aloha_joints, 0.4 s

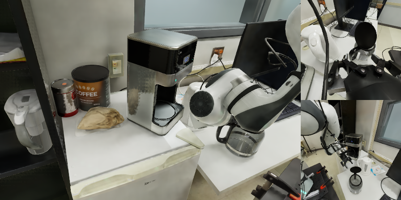R joints 122 -40 -116 -143 -98 92 -26, 437 -129 203, 12 -82 -56, -98 -18 6, 88. Camera 159 506 659, 66 -53 -54, -59 -81 7
[2.121, -0.696, -2.017, -2.492, -1.706, 1.600, -0.449, 1.00]

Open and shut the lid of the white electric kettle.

[1.555, -0.562, -1.543, -2.621, -1.581, 1.913, -0.469, 0.91]
